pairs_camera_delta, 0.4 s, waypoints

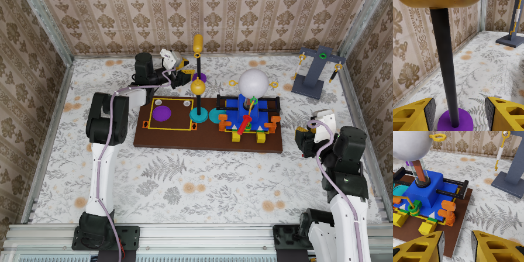R 315 -5 867, -21 -54 81, 97 -22 10, 23. L -28 -236 1114, 88 -34 32, 46 78 -43, 44. Camera 959, -3 -50 -87

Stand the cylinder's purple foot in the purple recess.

R: position x=+0 y=+0 z=+0 grip=+1 | L: position x=+0 y=+0 z=+23 rotation rx=-1.6 ry=+0.3 rz=+0.5 grip=+1
